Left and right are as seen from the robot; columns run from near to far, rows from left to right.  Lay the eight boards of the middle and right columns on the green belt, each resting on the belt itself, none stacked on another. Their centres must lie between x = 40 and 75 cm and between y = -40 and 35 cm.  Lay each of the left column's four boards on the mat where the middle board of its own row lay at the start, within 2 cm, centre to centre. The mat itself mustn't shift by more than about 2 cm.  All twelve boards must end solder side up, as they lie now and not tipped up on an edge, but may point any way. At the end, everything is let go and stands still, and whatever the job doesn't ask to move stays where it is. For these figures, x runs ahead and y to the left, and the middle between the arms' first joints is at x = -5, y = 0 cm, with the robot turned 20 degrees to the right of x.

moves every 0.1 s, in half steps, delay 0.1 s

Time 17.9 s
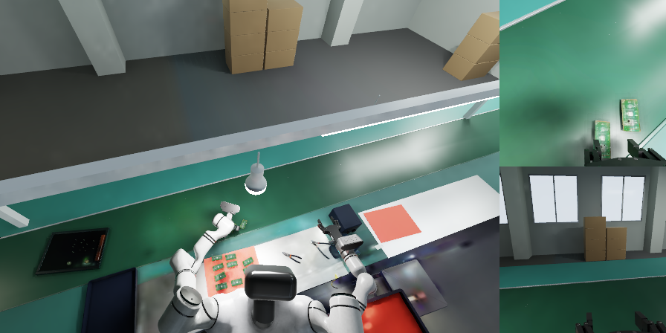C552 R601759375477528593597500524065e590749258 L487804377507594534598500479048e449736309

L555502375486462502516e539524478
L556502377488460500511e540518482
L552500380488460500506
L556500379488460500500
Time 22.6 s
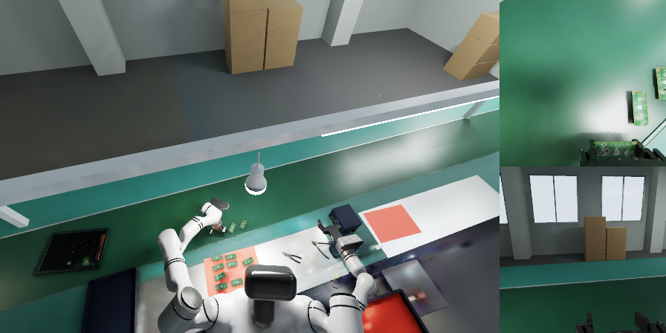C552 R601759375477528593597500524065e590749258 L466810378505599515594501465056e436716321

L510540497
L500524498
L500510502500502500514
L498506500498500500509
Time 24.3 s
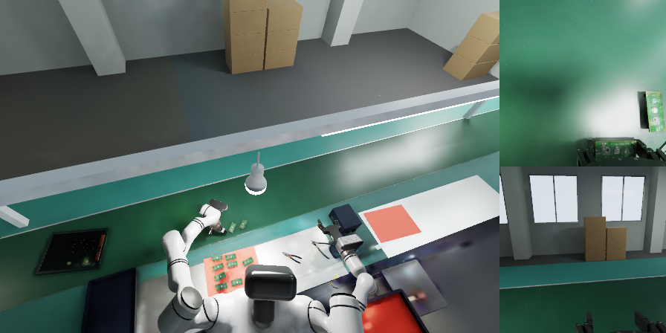C552 R601759375477528593597500524065e590749258 L466812378505599515593500464063e436717320

L523456479502510498494
L541448458506522497494
L566468424509536495484
L579490402511544494487
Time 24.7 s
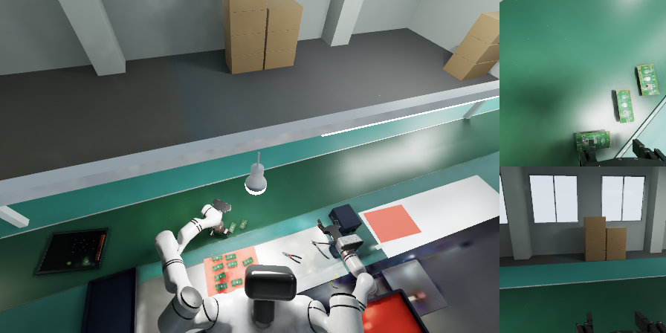C552 R601759375477528593597500524065e590749258 L474803370510598519587500451054e431717318

L592502390511548490486
L592502394513548490492e486544459
L594502394511546488495e499548462
L598504392508548487500
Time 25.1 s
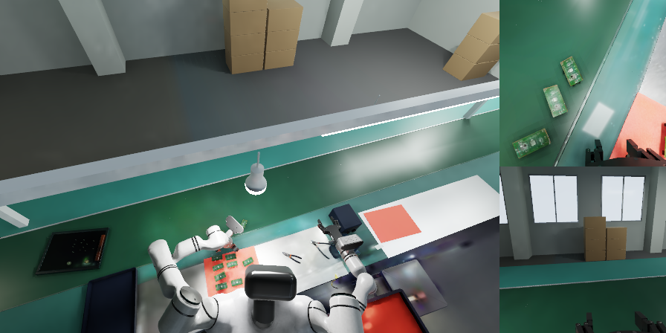C552 R601759375477528593597500524065e590749258 L494804348523595521565500424040e426722311

L577502417507538489500
L558500439505526491500
L528498472503512495500
L513498488
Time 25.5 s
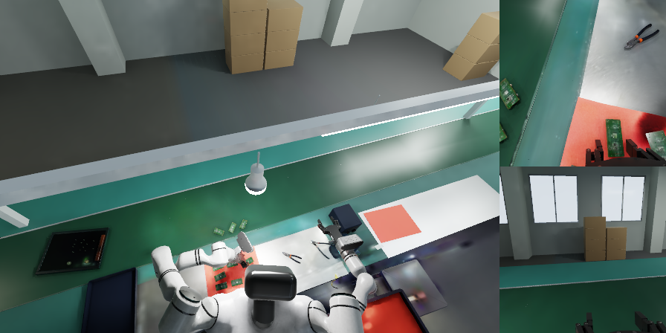C552 R601759375477528593597500524065e590749258 L505804335533593518549500413040e427727308

hold
hold
hold
L506510499
L510522503
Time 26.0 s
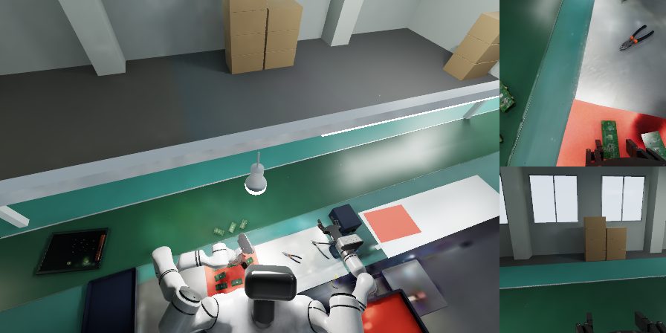C552 R601759375477528593597500524065e590749258 L506804335533592519549500413040e428728307

L510526503
L510522503
L508520503
L506520503
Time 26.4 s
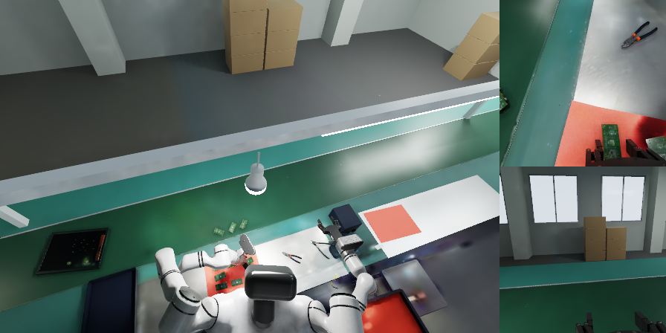C552 R601759375477528593597500524065e590749258 L508810336533593519549500413040e430730307

L506518503
L506516503
L504510501498502500460
L502504500498502500460
